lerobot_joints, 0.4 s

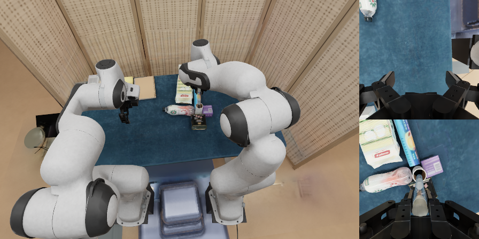R joints 8 1 7 -124 -4 124 -9, 514 -123 247, -2 -7 -100, -32 -94 7, 19. L joints 0 -40 1 -154 -1 112 46, 327 244 309, -1 -3 -100, -100 1 1, 85. Camera -196 -1 1126, 51 -1 -86, -2 -100 0
{"right_j1.pos": 8.4, "right_j2.pos": 1.3, "right_j3.pos": 7.2, "right_j4.pos": -124.2, "right_j5.pos": -4.1, "right_j6.pos": 123.5, "right_j7.pos": -8.7, "right_grip.pos": 23, "left_j1.pos": -0.4, "left_j2.pos": -40.4, "left_j3.pos": 0.9, "left_j4.pos": -153.8, "left_j5.pos": -1.0, "left_j6.pos": 112.4, "left_j7.pos": 45.6, "left_grip.pos": 100}

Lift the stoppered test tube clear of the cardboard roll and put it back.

{"right_j1.pos": 8.5, "right_j2.pos": 6.6, "right_j3.pos": 7.2, "right_j4.pos": -124.8, "right_j5.pos": -6.1, "right_j6.pos": 128.8, "right_j7.pos": -6.6, "right_grip.pos": 1, "left_j1.pos": -0.4, "left_j2.pos": -40.4, "left_j3.pos": 0.9, "left_j4.pos": -153.8, "left_j5.pos": -1.0, "left_j6.pos": 112.4, "left_j7.pos": 45.6, "left_grip.pos": 100}
